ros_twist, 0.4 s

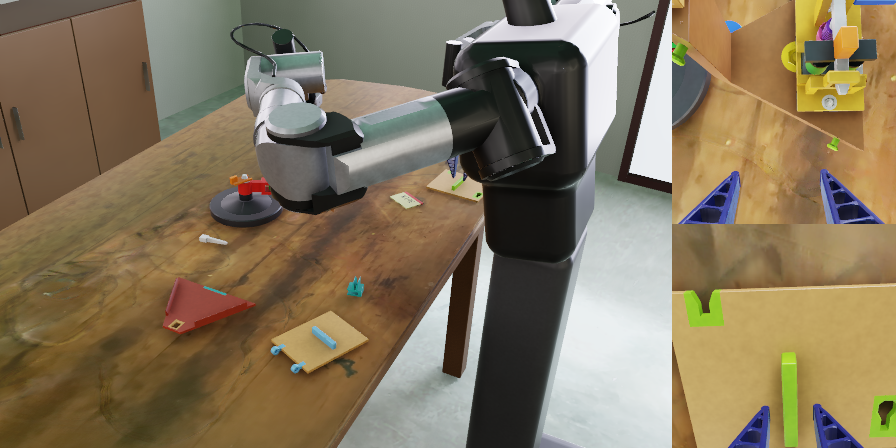R 201 -320 32, 0 0 -100, -100 8 0, 25. L 389 82 169, 16 -49 -85, -98 -21 -7, 46. Camera -241 1130 788, 40 -76 -51, -88 -47 0

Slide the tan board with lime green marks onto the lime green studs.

right_twist: {linear: {x: 0.000, y: 0.001, z: -0.027}, angular: {x: 0.00, y: 0.00, z: 0.00}}
right_gripper: {position: 0.025}
left_twist: {linear: {x: 0.000, y: 0.000, z: 0.000}, angular: {x: 0.00, y: 0.00, z: 0.00}}
left_gripper: {position: 0.046}
